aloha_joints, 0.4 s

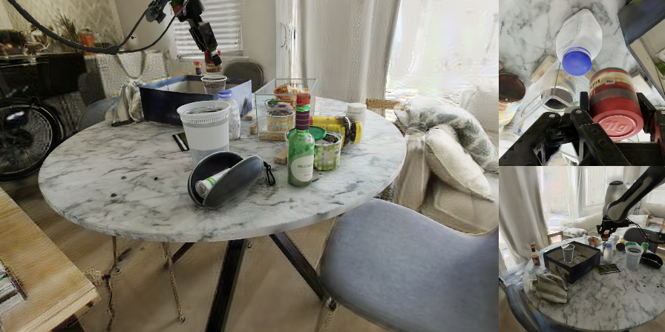R joints -2 11 -6 -122 -18 152 37, 641 -100 213, 30 -20 -93, 51 86 -2, 45. Camera 93 -643 277, 69 56 -46, 61 -79 -6
[-0.032, 0.194, -0.100, -2.127, -0.310, 2.654, 0.641, 0.53]

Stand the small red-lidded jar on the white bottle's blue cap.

[-0.069, 0.179, -0.094, -2.133, -0.257, 2.678, 0.539, 0.06]
